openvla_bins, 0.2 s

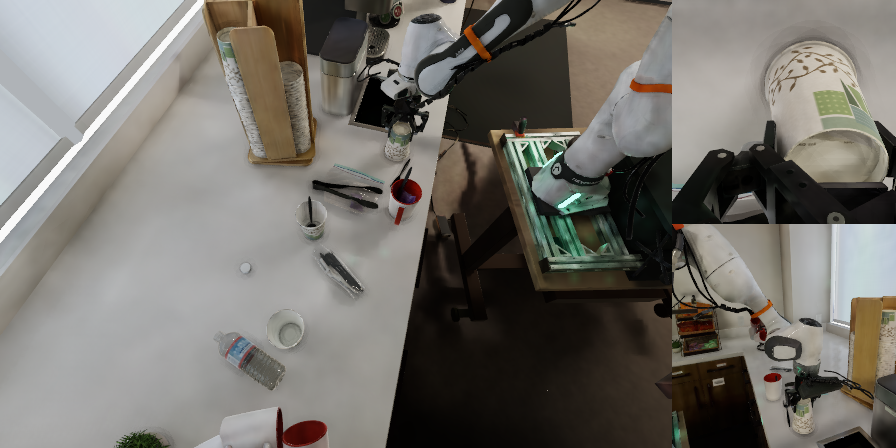R 208 -284 1013, -2 59 81, 97 22 -13, 68. Camera 857, 0 -45 -89

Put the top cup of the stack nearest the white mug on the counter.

128 128 128 128 127 128 196
